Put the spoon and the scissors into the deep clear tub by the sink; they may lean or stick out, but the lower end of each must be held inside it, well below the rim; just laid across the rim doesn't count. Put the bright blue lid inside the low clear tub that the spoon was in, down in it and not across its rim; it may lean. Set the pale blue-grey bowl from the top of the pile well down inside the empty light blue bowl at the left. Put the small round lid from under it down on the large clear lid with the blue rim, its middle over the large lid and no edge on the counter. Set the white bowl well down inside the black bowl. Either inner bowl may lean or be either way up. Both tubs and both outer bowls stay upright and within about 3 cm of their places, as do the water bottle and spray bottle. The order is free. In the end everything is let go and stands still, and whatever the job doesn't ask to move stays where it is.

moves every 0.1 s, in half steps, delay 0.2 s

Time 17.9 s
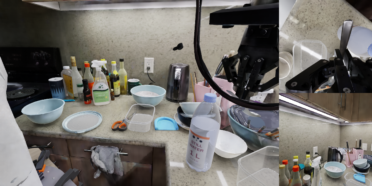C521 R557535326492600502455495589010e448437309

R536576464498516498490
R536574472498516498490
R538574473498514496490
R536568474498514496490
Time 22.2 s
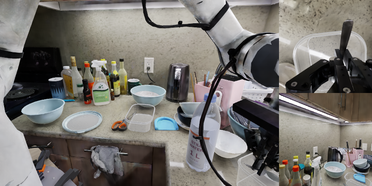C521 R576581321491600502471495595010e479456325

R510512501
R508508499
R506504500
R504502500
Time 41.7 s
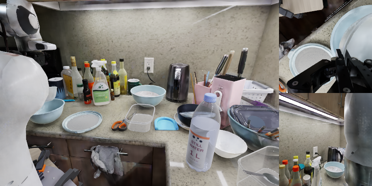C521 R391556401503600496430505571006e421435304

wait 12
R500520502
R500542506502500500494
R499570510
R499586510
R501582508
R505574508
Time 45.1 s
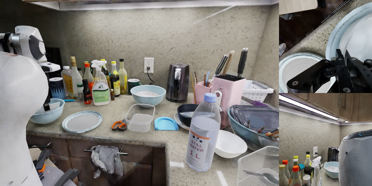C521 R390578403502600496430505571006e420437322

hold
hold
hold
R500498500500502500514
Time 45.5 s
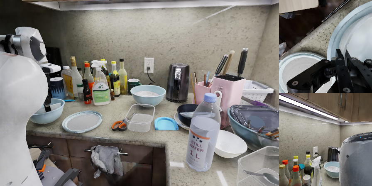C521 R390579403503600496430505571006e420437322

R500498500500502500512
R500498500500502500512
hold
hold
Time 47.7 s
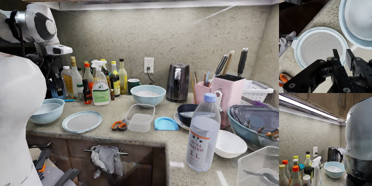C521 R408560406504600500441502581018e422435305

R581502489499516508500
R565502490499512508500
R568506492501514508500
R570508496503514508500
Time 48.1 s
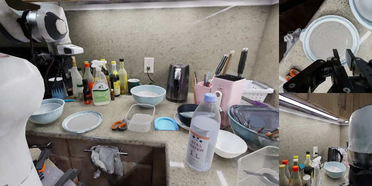C521 R420560406503600500449502586018e423435304

R580512497503516508500
R564510498502512506500
R568512500502512506500
R572516503504514506500
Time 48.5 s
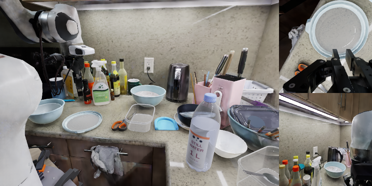C521 R432560406501600500458500591018e424435304

R584520505504516506500
R568520504502512506500
R572524503502512504500
R575524507502514504500
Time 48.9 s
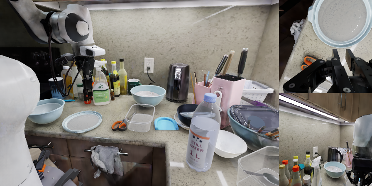C521 R443561406500600502467498595018e425435304

R587524508504516504500
R573522509502512504500
R577522511502512504500
R581520515502512504500
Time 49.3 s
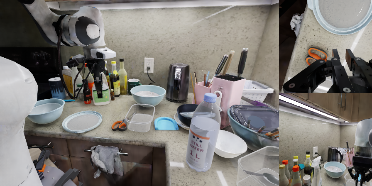C521 R454563406500600504477496597018e427435307

R591522516502516504500
R575520515502512502500
R579522515502512502500
R583522517502512502500
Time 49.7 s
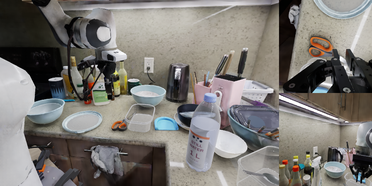C521 R466564406500600506487494599018e429435310

R595524516502516502500
R579522515500512504500
R581524515502512504500
R583524519502514504500
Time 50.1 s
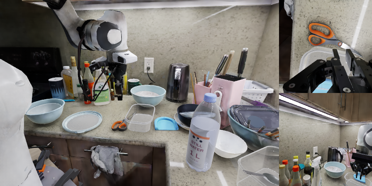C521 R478566406501600508497492600018e432435314

R593524518504516504500
R577522517502512504500
R581524517502514504500
R583526519504516504500
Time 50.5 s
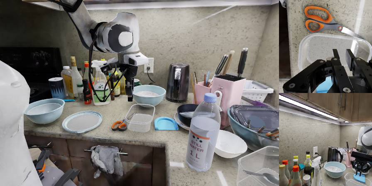C521 R490567407502600509506491599018e436436319

R593528520504518502500
R579526517502514502500
R581530517502514502500
R585532521504516502500
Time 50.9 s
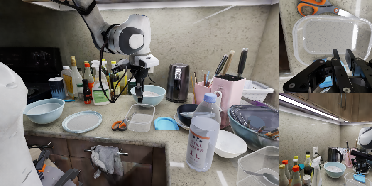C521 R501569408503599510515490598018e441438324

R595534520504520502500
R579530517504516502500
R581538517502514502500
R577540519502514502500
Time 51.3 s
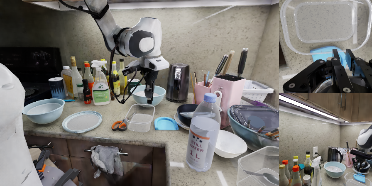C521 R513571408504599511525488596018e445440329

R575542519502512502500
R569542520502510502500
R557536516502508502500
R547536517
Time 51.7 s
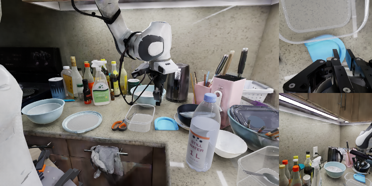C521 R523574409505599512532487594018e450443334

R539534516
R533532514
R529530512
R527530510
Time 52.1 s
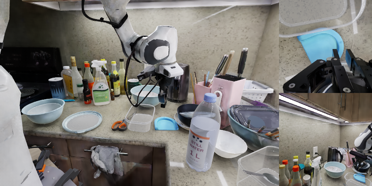C521 R528577410505599512536487592018e454446337

R527528510
R527528510502498502500
R523526509
R519522509
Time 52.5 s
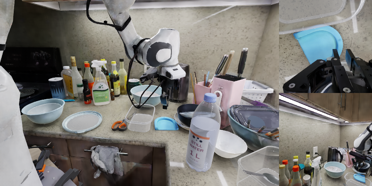C521 R531579411505599512537487592018e456448339

R515520509
R511516509
R510516507
R508516507
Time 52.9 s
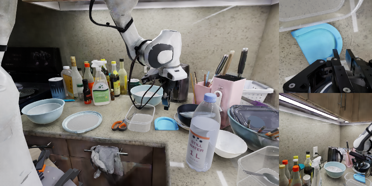C521 R532580411505599512537487592018e457449340

R508514505
R506510504
R504506502
hold
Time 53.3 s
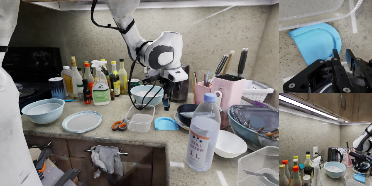C521 R533582412504599513536486592018e458450341

hold
R500496498
R498496498
R498498498
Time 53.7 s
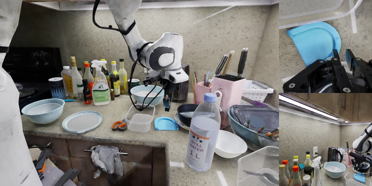C521 R534583412504599513536486592018e458451342

R496498498
R496498498
R496498498
R496498498
R496498498
R496498498
R496498498
R496498498
R496498498
R496498498
R496498498
R498498498
R498498496
R498500496
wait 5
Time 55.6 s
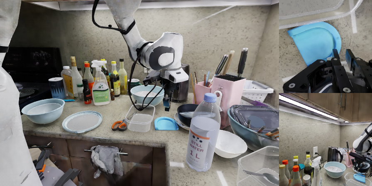C521 R533582412504599513536486592018e458450342

R502520504500500500513
R503540508500500500513
R505540508500500498512
R507550512
R509552513
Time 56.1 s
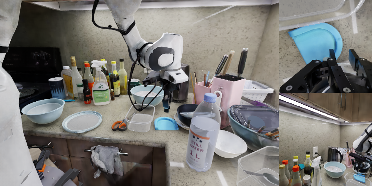C521 R533584412504599513536487592031e458451342

R509552515
R511548517
R511540519
R511536519
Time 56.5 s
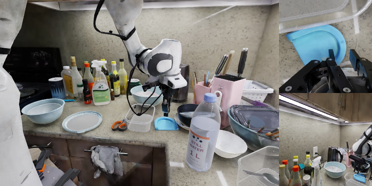C521 R533589411505599512536487592032e460453345

R513532521
R513532521
R516532523
R516530523
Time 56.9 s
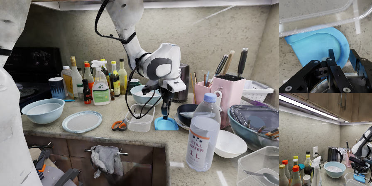C521 R532593411505599512536487592032e461455347

R515524521
R515518521
R515516521
R515514519
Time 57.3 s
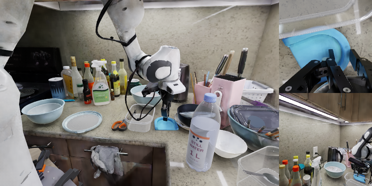C521 R532595412505599512536487592032e462456348

R513514519
R513514515
R511510509
R508506503
